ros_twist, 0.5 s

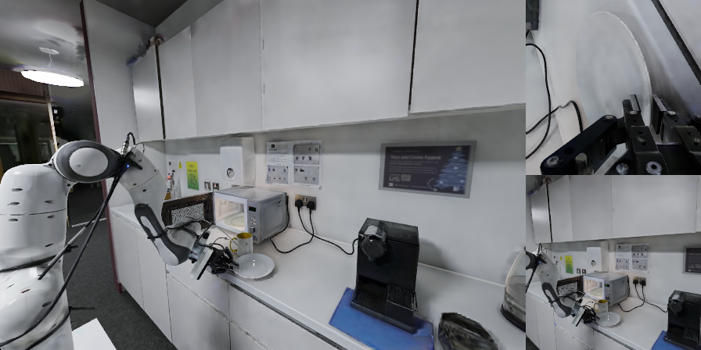R 557 -127 22, 62 -58 -53, -38 37 -85, 16. Camera -7 -703 540, 80 59 -13, 59 -81 -2

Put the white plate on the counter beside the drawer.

twist: {linear: {x: 0.000, y: 0.001, z: 0.000}, angular: {x: 0.00, y: 0.00, z: 0.00}}
gripper: {position: 0.015}
